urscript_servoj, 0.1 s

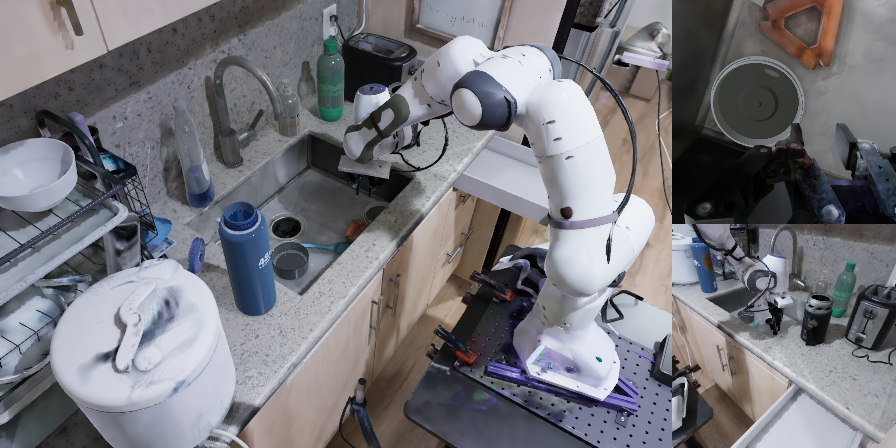R joints -13 38 -6 -106 5 145 45, 610 -212 90, 1 0 -100, 94 35 1, 33. Camera 49 772 1095, 39 -58 -71, -83 -56 0
servoj([-0.2325, 0.6682, -0.1120, -1.8507, 0.0911, 2.5389, 0.7933])
rq_move(160)

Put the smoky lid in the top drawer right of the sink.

servoj([-0.2331, 0.6568, -0.1122, -1.8633, 0.0915, 2.5320, 0.7877])
